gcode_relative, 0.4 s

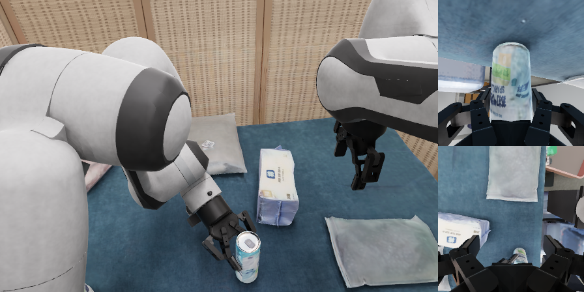R 330 -241 315, 0 -1 -100, -100 -1 0, 85. L 296 -40 73, -70 -52 -49, 60 -80 0, 52. Camera -90 30 771, 75 -3 -66, -7 -100 -3

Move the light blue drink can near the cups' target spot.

T2 G91 G1 X0.0 Y0.0 Z0.0 A0.0 B0.0 C0.0 S84.7
